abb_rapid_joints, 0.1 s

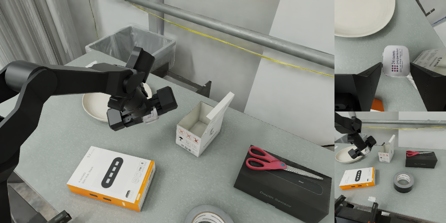R joints 10 114 80 -27 1 -39, 474 77 98, 49 6 -87, 66 -68 32, 48. Camera 110 -232 581, 60 40 -70, 56 -83 0
MoveAbsJ [9.8,113.8,79.6,-26.5,1.4,-38.6], vmax, fine, tool0;
g_MoveTo 47.8;

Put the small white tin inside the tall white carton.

MoveAbsJ [10.1,114.3,84.9,-33.9,2.4,-47.5], vmax, fine, tool0;
g_MoveTo 34.4;
